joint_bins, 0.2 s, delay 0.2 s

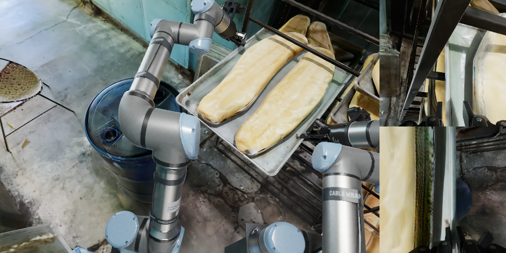R joints -101 -56 -120 -75 120 33, 317 -339 356, 37 43 -82, -52 -63 -57, 10. L joints -99 -124 -53 -64 57 15, 770 -133 381, 31 -60 -74, -60 -72 33, 28. Camera -97 45 1063, 52 2 -85, 6 -100 1

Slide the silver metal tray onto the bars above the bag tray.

128 128 128 128 128 128 0 129 129 131 124 128 129 81
